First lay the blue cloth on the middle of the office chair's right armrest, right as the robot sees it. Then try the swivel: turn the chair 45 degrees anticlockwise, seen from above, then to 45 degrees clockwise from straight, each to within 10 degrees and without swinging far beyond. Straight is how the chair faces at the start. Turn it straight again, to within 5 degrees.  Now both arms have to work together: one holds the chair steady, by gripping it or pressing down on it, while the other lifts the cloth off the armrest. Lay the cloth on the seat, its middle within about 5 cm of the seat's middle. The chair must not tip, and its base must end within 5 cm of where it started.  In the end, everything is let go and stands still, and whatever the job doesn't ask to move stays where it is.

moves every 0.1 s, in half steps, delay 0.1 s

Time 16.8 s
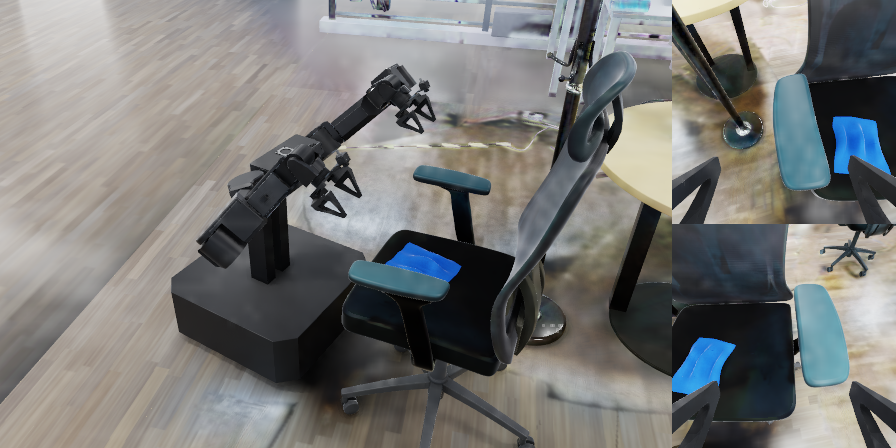C534 R511710583574558467459501409099e418731581 L575711702570559460451499413099e551700788

B504504499
hold
hold
hold
R513520516501500504500
R526538533503498508500
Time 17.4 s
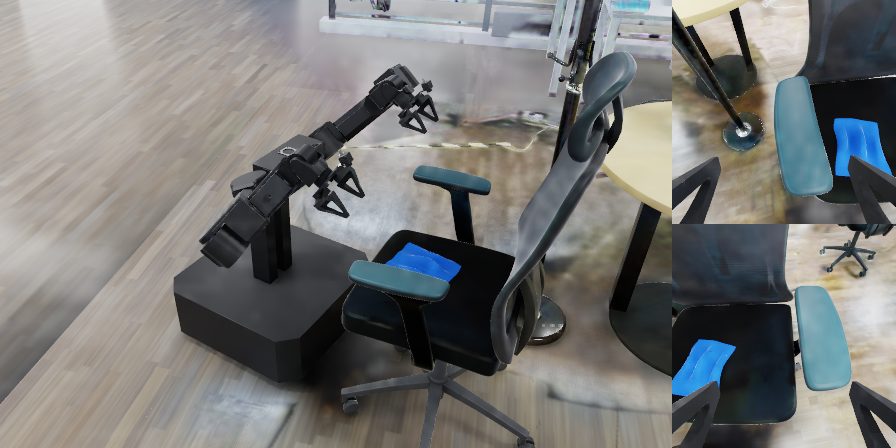C534 R513711582574558467458501409099e420731581 L577711702570559460451499413099e553700788

R540552550500494512500
R545558561498492511500e531476504
R544562560498494511500e529470505
R522538545497496509500
R526530547497494507500
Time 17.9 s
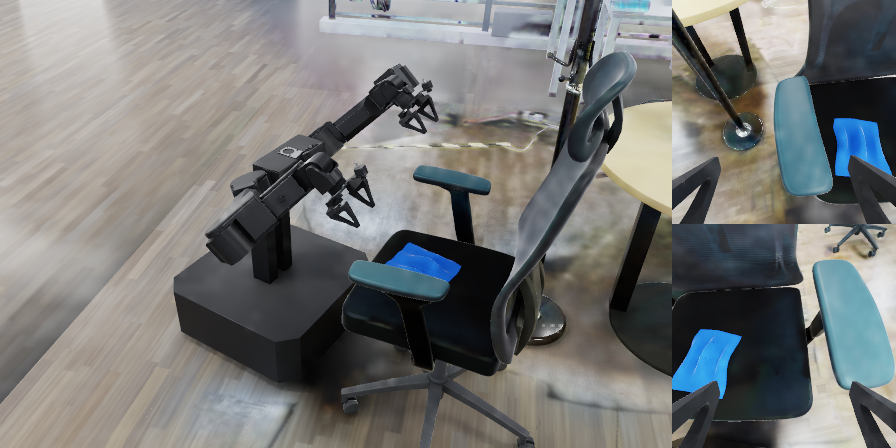C534 R520723590569565469457502410099e425727582 L577711702570559460451499413099e554700788

R531538551500494507500
R541554559499492510500e543472508
R530544545498492508500e525468510
R521540543498494511500
R527534545499496506500
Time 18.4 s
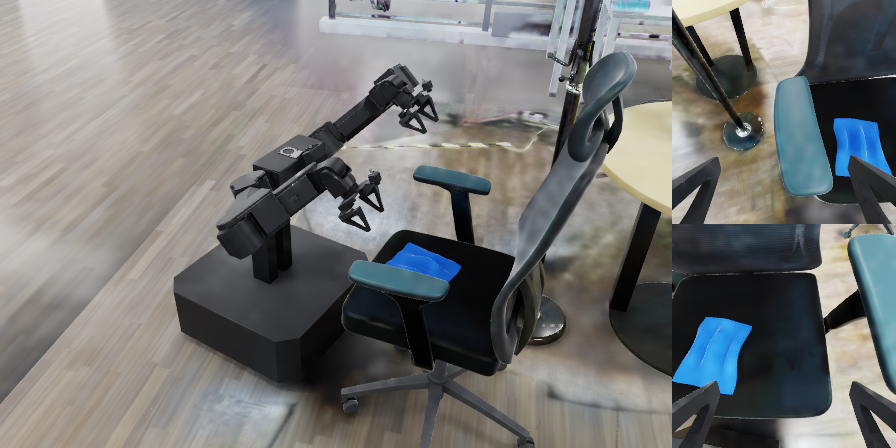C534 R527732598566570471459502409099e433722583 L577711702570559460451499413099e554700788

R540552562499492510500
R529546548499492510500e541476511
R526544543500494507500e538476514
R525540541498498508500
R537550560499492510500
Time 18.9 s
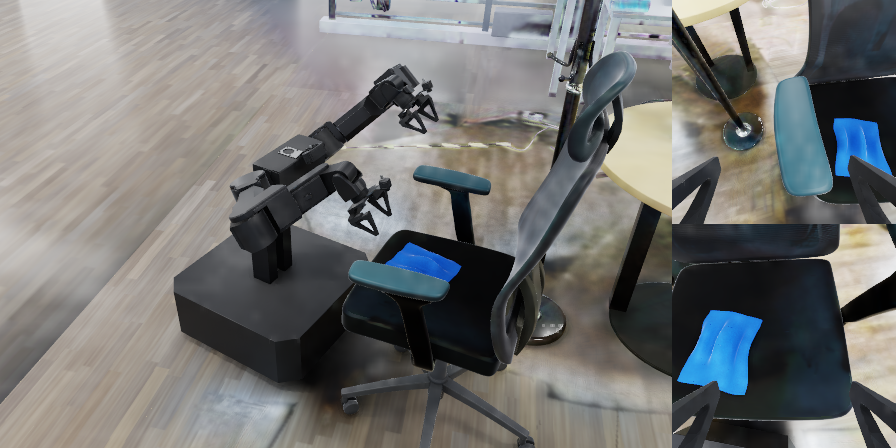C534 R534741606562574473458502409099e442719584 L577711702570559460451499413099e554700788

R527544549499492510500
R524548544501494509500
R527548545503496508500
R537562560503492512500e571502518
R525546546501492509500e550498515
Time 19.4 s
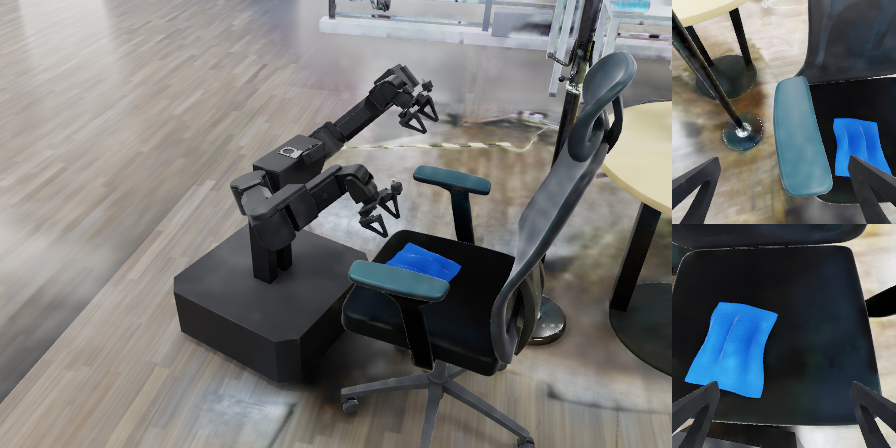C534 R542751616558578476460501408099e455719587 L577711701570559460451499413099e554700788

R524536537500496507500
R530542538502498506500
R540558553502496511500
R530542538503496508500
R528538532503498508500
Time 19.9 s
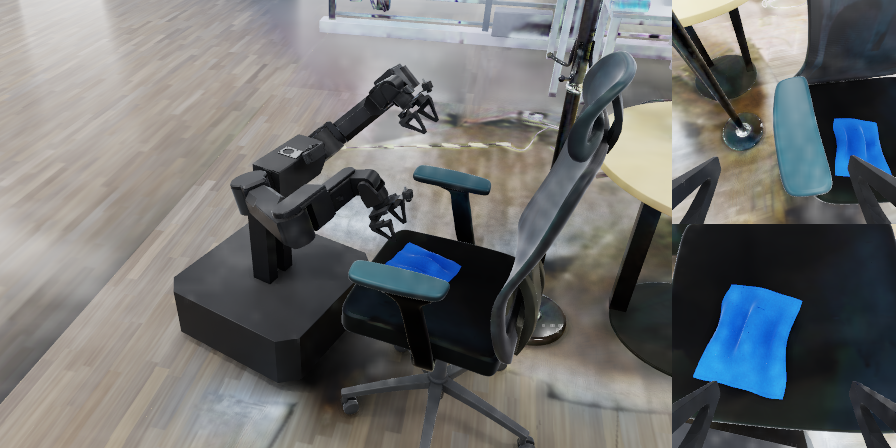C534 R549762628553582479463500407099e470721591 L577711701570559460451499413099e554700788

R528536527503500505500
R530542538503498508500
R523538535503496508500
R520526523
R517522518502500503500
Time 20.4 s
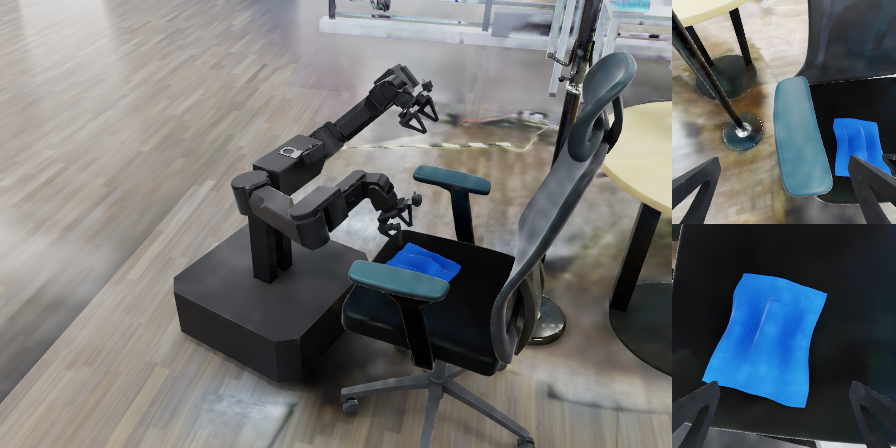C534 R554769633550585481464500407099e480724594 L577711702570559460451499413099e554700788

R514520517
R514518517
R512516514499498503500
R509516513
R510514512501500504500
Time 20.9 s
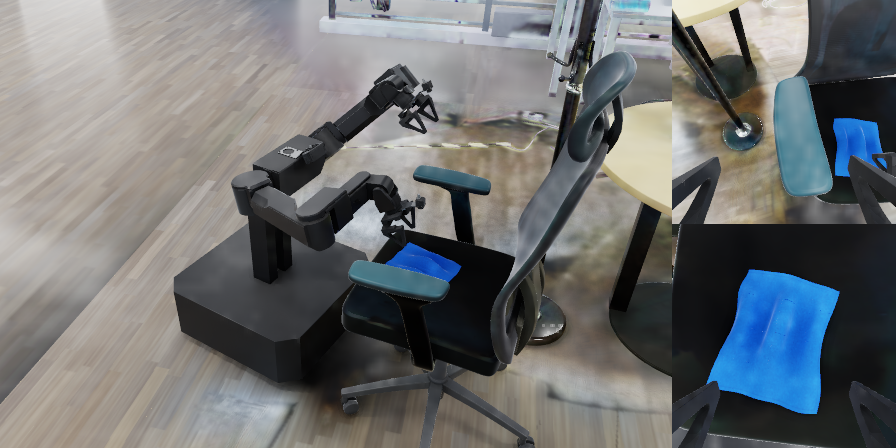C534 R556772635548586481463500407099e483726596 L577711702570559460451499413099e554700788

R510516515
R508512509
R503510508
R502506503
R502504503
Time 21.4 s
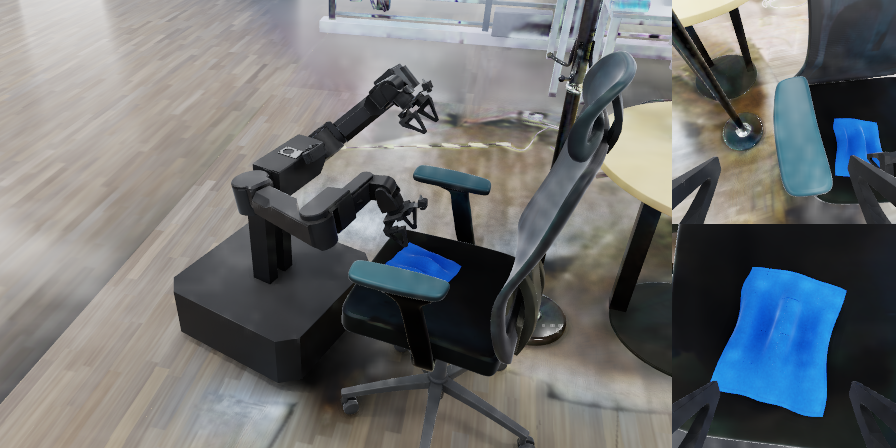C534 R558774637547586482463500407099e485727597 L577711702570559460451499413099e554700788

R502504503
R502504503
R501506504
R501504504
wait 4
R524514489
R548526475
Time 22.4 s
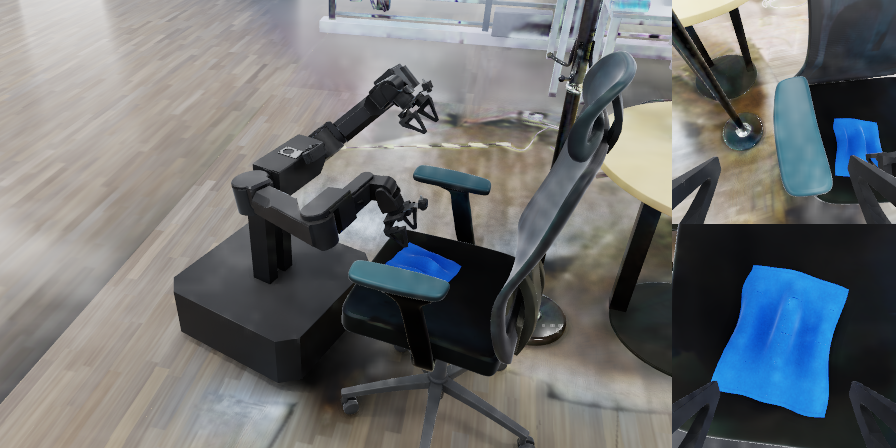C534 R558775637547587482464500407099e486728597 L577711702570559460451499413099e554700788

R538524475
R533532474
R541538478501500497500
R541552475
R525538479
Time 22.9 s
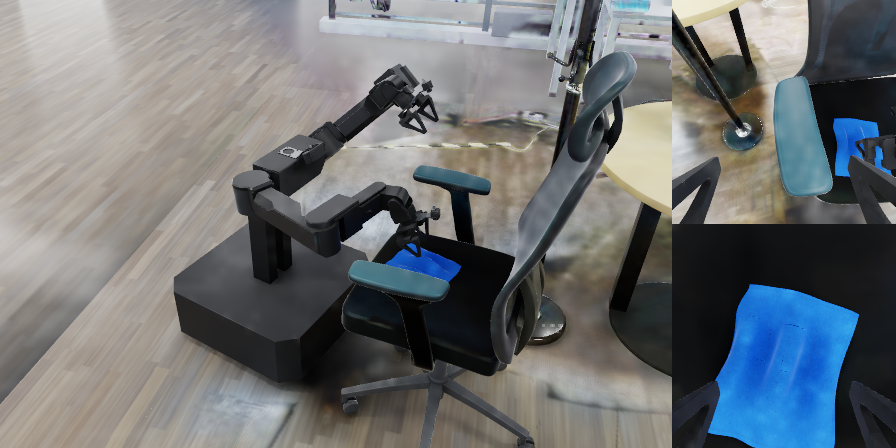C534 R568782633548586483465501406099e489733598 L577711702570559460451499413099e554700788

R516528485
R514524493
R511534495
R507530496
R507522493
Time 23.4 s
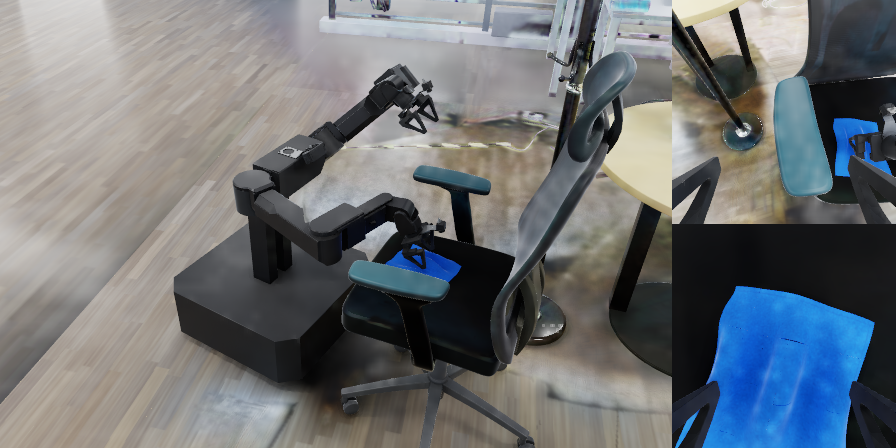C534 R572791631547587483464501407099e491740598 L577711702570559460451499413099e554700788

R507516496
R507516496
R505514497
R506514494
R504514495
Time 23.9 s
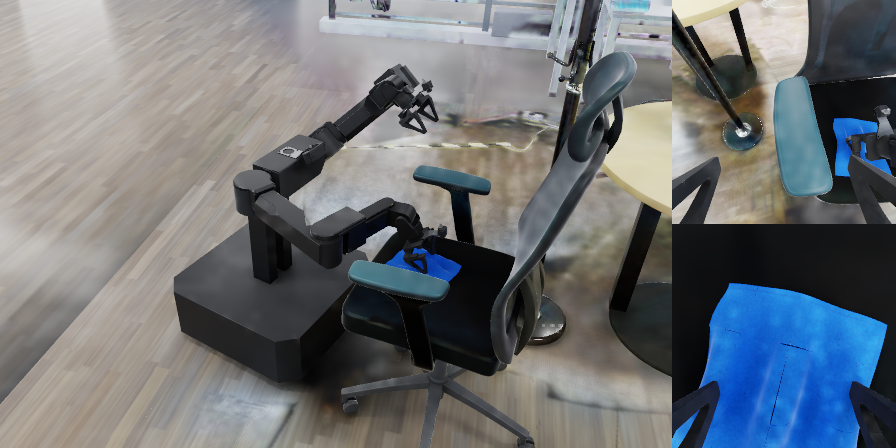C534 R573794630547587483464501407099e492743598 L577711702570559460451499413099e554700788

R502510496
R501508497
R501506497
R501506497
R501506497
R501506497
R499504498
R499504498
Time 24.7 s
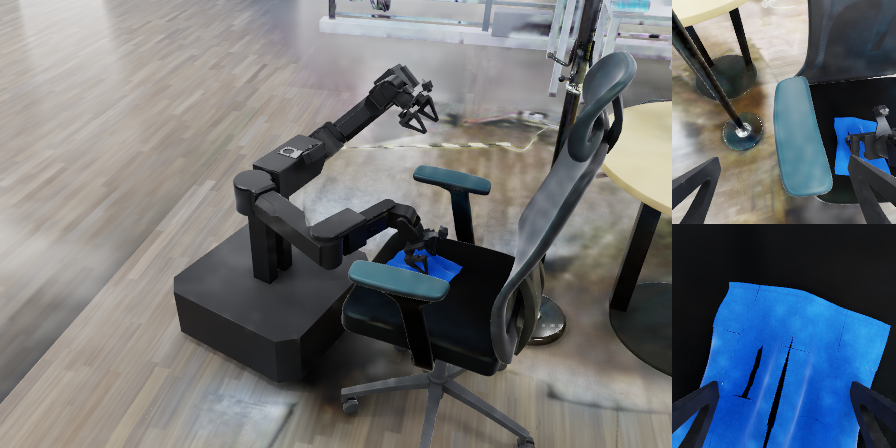C534 R574795630547586483464501407099e492743598 L577711702570559460451499413099e554700788

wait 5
R499502498500500500460
R499502498500500500460
R496504498501500502460
R496506498501500502460
R490518495501502504460
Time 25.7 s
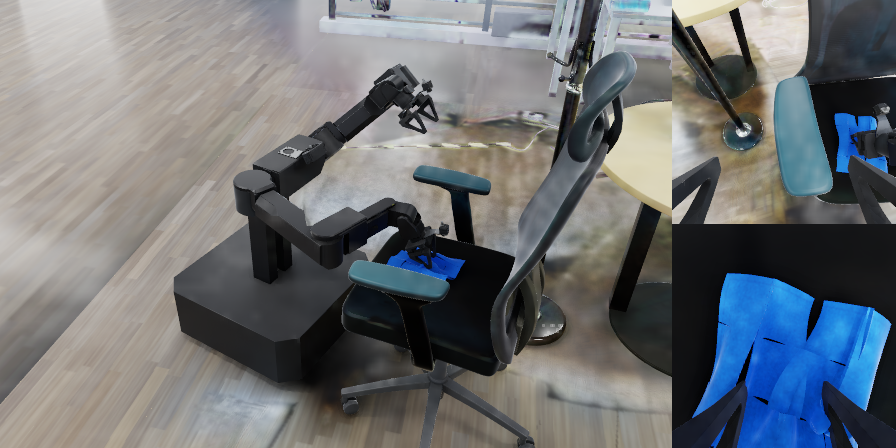C534 R576793631550585483466501406047e492743598 L577711702570559460451499413099e554700788

R486524493500502507462
R483524485501504509475
R483524485501504509478
R483524485501504509478
R483524485501504509478
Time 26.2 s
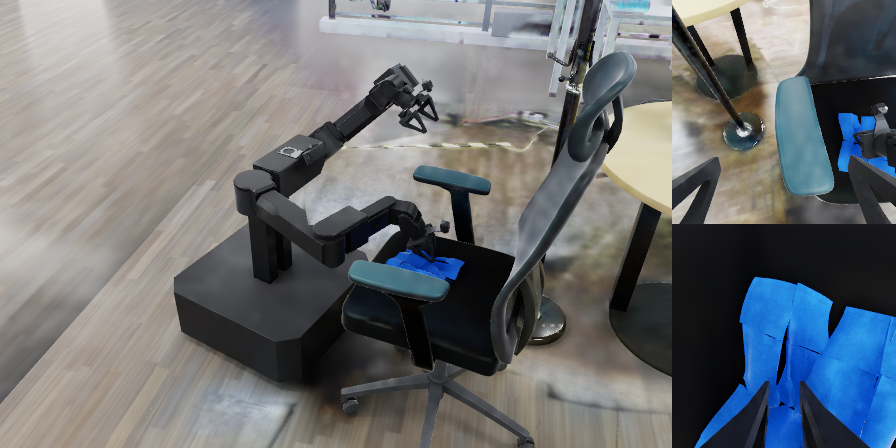C534 R577793633551584483467501406022e494742599 L577711702570559460451499413099e553700788

R483504485501506509490
R483484485501506509490
R485450484502504506480
R491414487501502502480
R496378479499502496480
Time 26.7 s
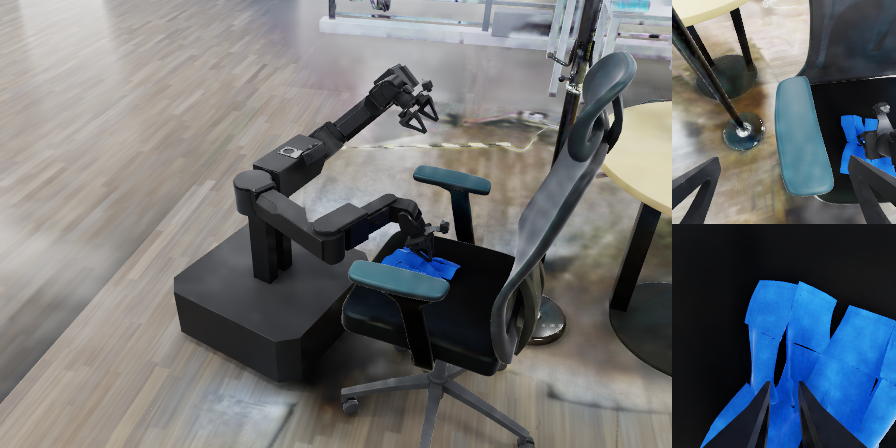C534 R574790632545588483465500406020e493738599 L577711702570559460451499413099e554700788

R500360474499502491490
R496362472499502491490
R493364471500504493490
R494378476500502493490
R497392478502502492490
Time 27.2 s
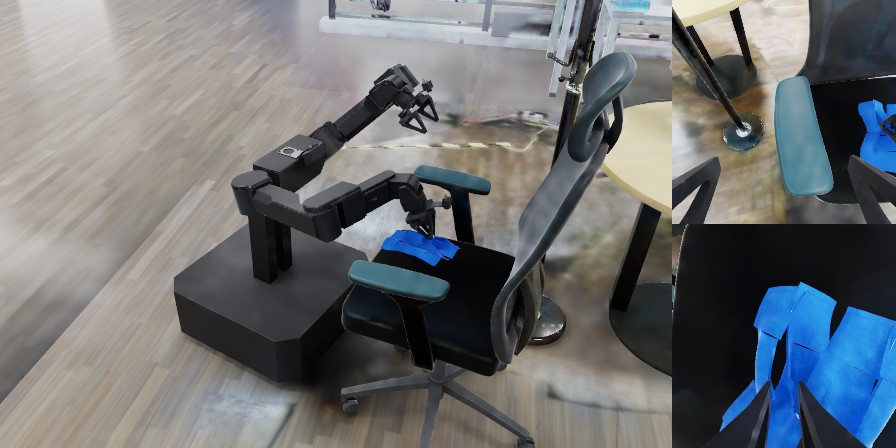C534 R572765628545588482465498406020e487722601 L577711702570559460451499413099e554700788

R496434486503502493490
R496460491503502493490
R495474496
R496476498
R496476498
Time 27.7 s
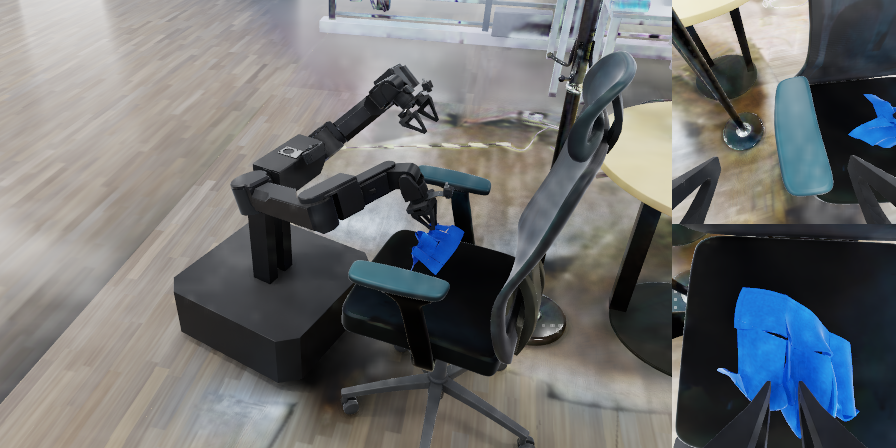C534 R572757626545587482465498406020e484716601 L577711702570559460451499413099e554700788

R496476498
R496478498
R497486499
R499494503
hold
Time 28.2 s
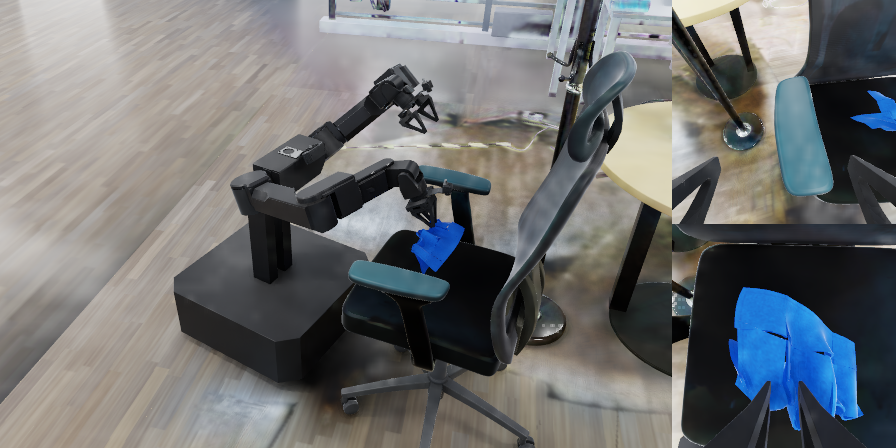C534 R572754625547586482464500407020e483716601 L577711702570559460451499413099e554700788

hold
hold
hold
hold
hold
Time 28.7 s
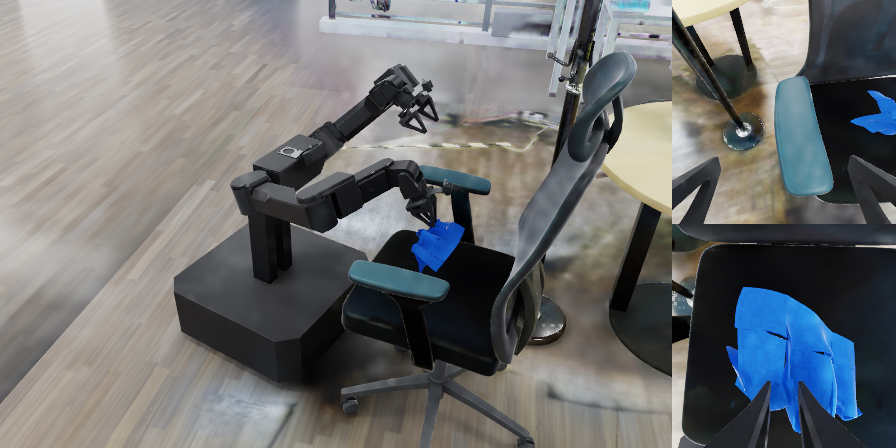C534 R572754625547586482464500407020e483716601 L577711702570559460451499413099e554700788

hold
hold
hold
hold
R494480483500502500490 L502506496504506499460
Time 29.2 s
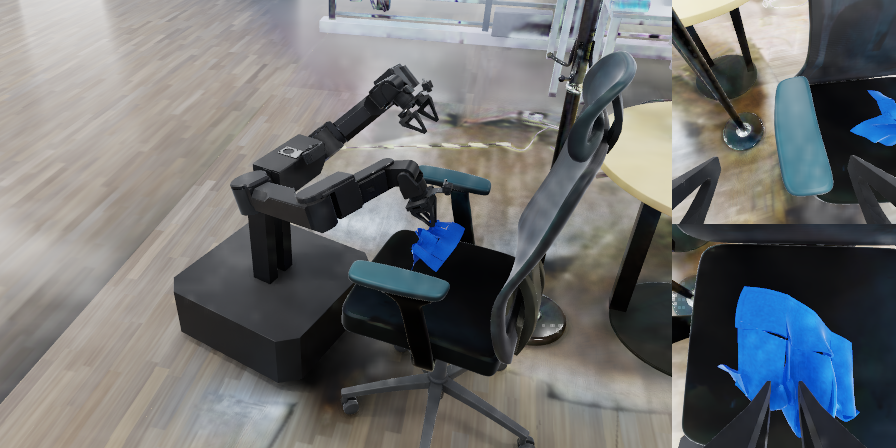C534 R572754625547586482465500407020e482714601 L577711702570559460451499413099e554700788

R487458465 L503512491507514500460
R484438446499506498490 L508516490507518503460
R483438434501510497490e457456500 L512518492506518506460e501518521
R486444438500510500490e460456505 L516514499505516504460e494512528
R490462449496508501490 L517500508502506499465
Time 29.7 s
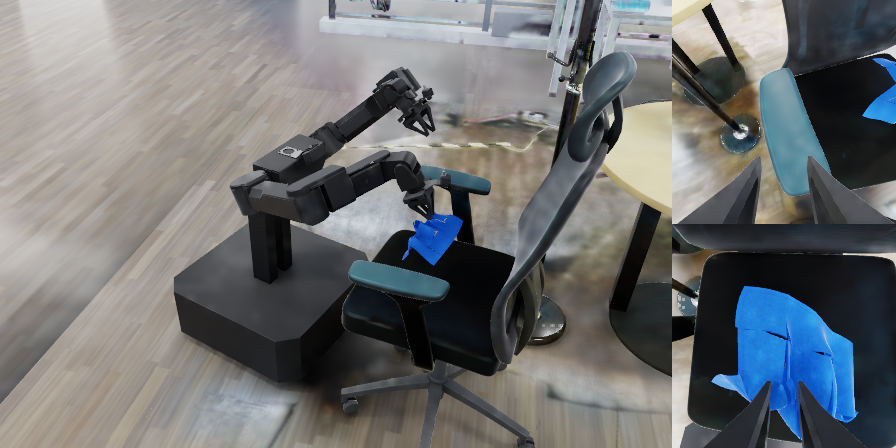C534 R568741618547587483465501406020e475708600 L577716697562564454436508424016e556703789

R493466452499508498490 L515502505501508502484
R488462448498506501490 L513510498506514501500
R484446436499508498490e464460511 L518516498506514506500e492506520
R489454447498510497490e469460515 L516512502503508505500e485496517
R484460443497510499490 L519502507504506499500
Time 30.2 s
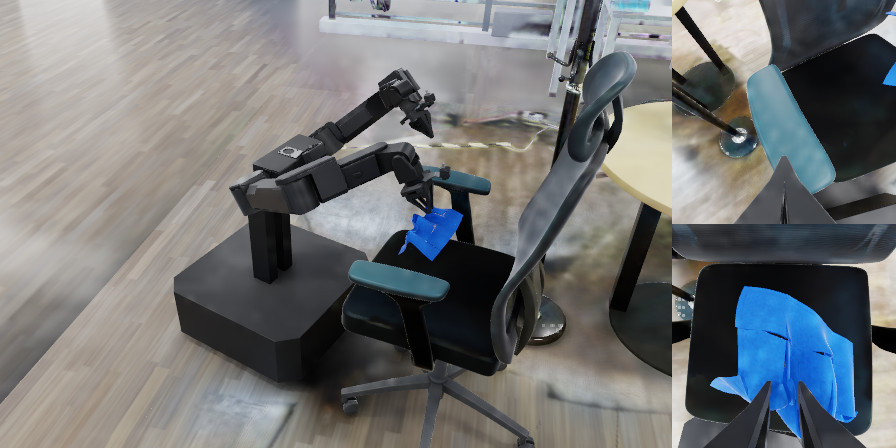C534 R565731610547587483463502407020e469702602 L578718695556567450427511432000e556705792

R486464442498506501490 L514502500504512499500
R481458427500510500490 L519512500505514504500
R485462441498510497490e477472515 L518512502502508503500
R485468441498510497490e477472515 L518514502503508505500e495504510
R476472434497508502490 L512512497507514503500e494500509
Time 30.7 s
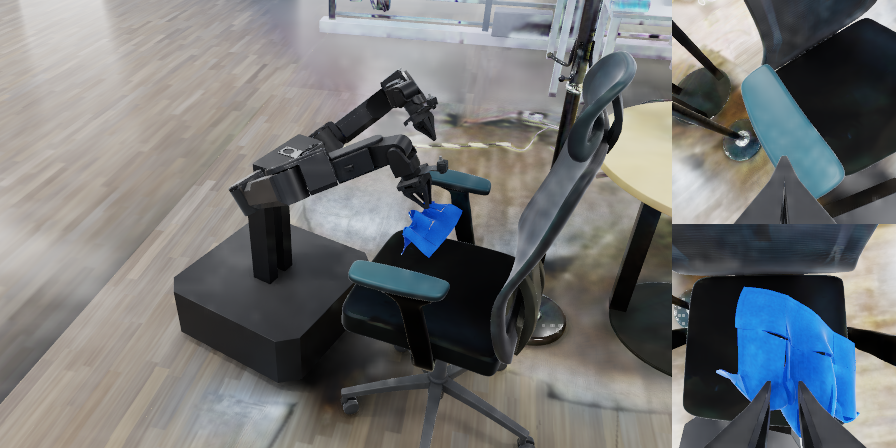C534 R562721600547586482462502408020e463697603 L579720694550569448419515443000e555706793

R475468421498508501490 L520512501507512503500
R481476434499510498490 L517504503502508503500
R480482432499510498490 L519508504502508503500
R475486433e482488505 L518516498507512503500
R469484415500508500490e479488504 L519520497508514505500e502502499
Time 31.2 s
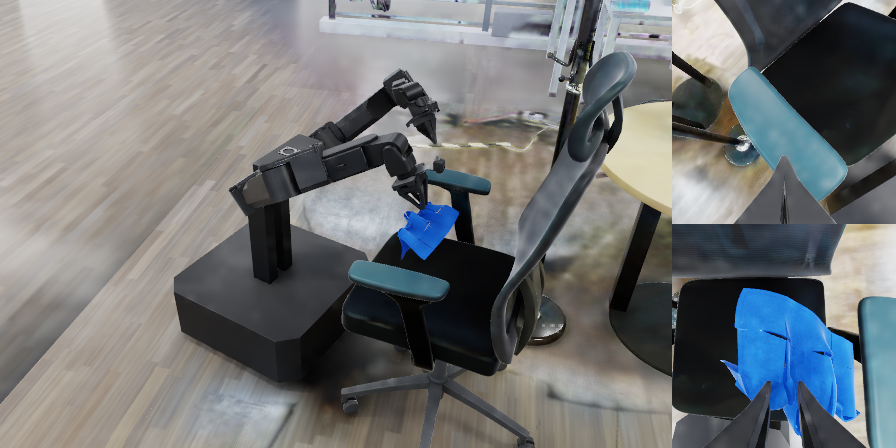C534 R557716588546587481461500408020e459694603 L580722692543572445412519456000e555706793

R470484429499510498490 L517514501503508505500e497498502
R473494429499508498490 L518512502505506504500
R471504430499504503492 L513504498506514501500
R466504415501508502500 L517510496507514503500
R473506429500508500500e492502495 L518512498505506504500
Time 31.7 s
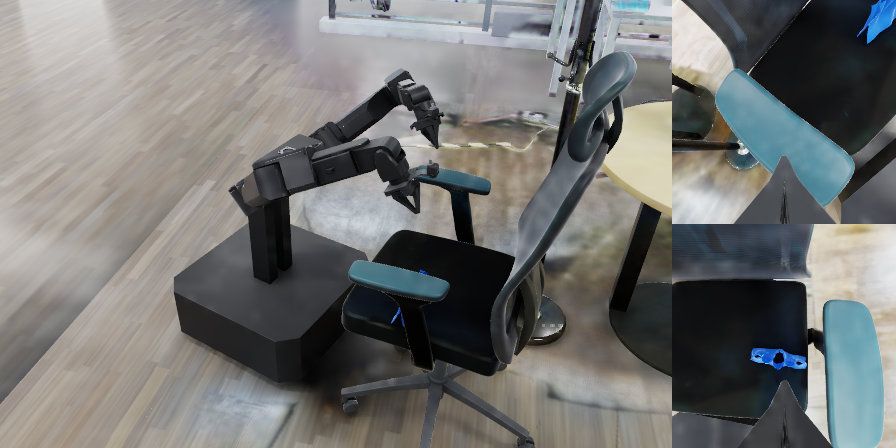C534 R551711575547586480461500408000e455693603 L582725690535576445407521471000e556706793

R500500500500500500500 L500500500500500500500
R500500500500500500500 L500500500500500500500
R502492503
R502504496
R504506499
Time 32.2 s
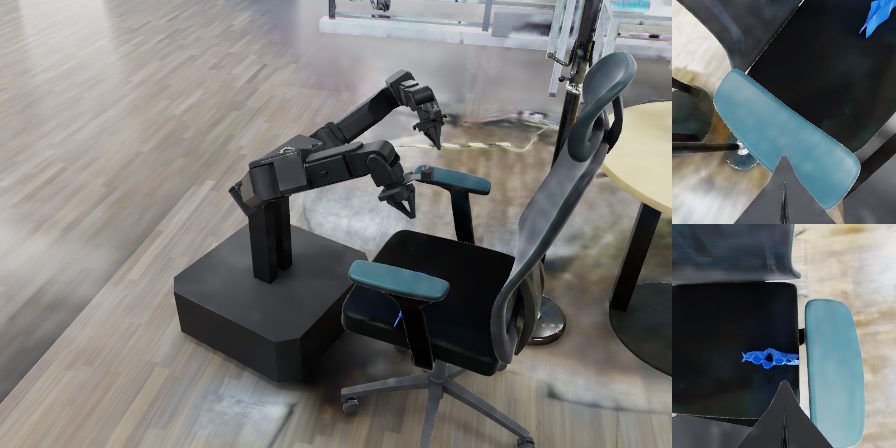C534 R548711569548586480460501409000e453693603 L583726690533577445406521473000e557707792

R506508498
R506516506494494506540
R505524511489488509540
R505536518482480517540
R507546529477472520540
R505552530477472523540
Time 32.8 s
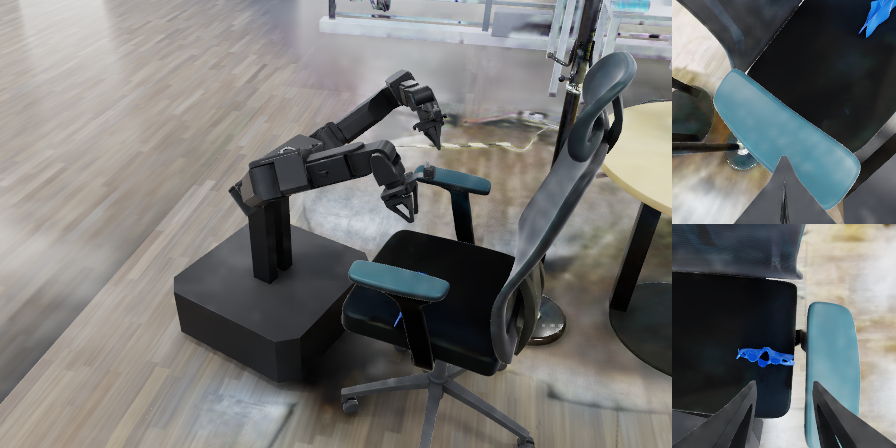C534 R549713572546586478470492405049e453693603 L583726690533577445406521473000e557707792

R505554530478474521540
R504554528478474521526
R505554530477472523512
R505554530477472523500
R505554530477472523500
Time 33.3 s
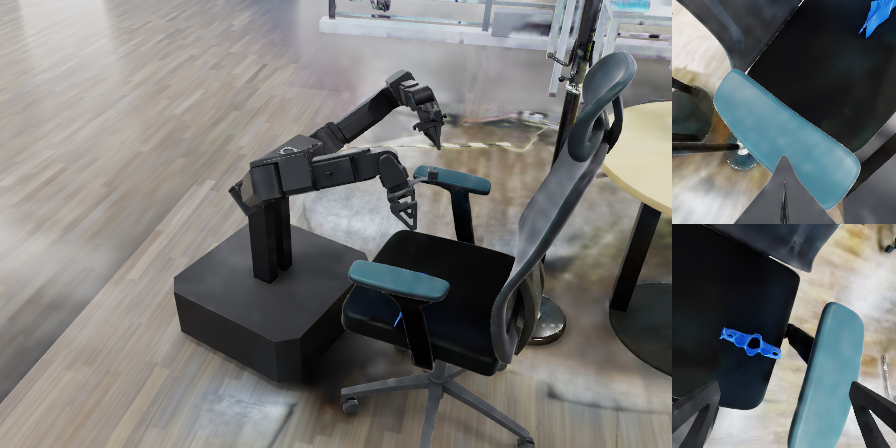C534 R549722578538587469497468405099e454693603 L583726690533577445406521473000e557707792

R506556532477472523500
R509556532477472523500
R508560531477470523500
R508562526477470523500
R504566521478472524500
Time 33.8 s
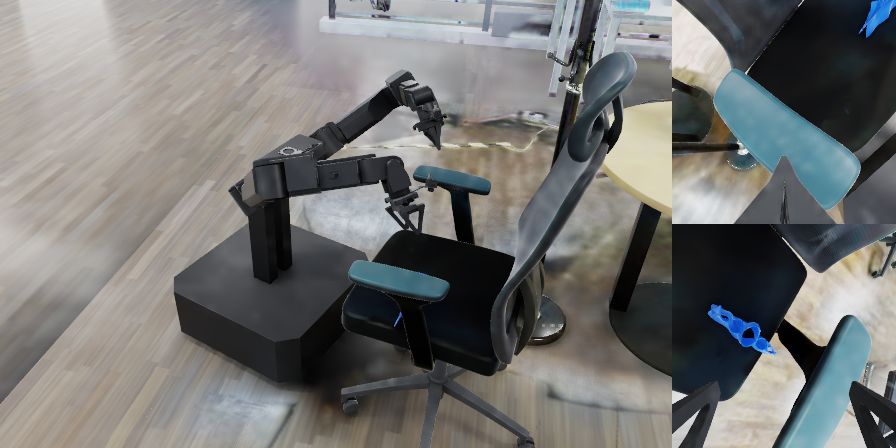C534 R550731583533586461522452415099e456693603 L583726690533577445406521473000e557707792

R505568518478472524500
R504570517477470523500
R502572513477470523500e521528484
R499576510478472524500e520534480
R503576512484472520500
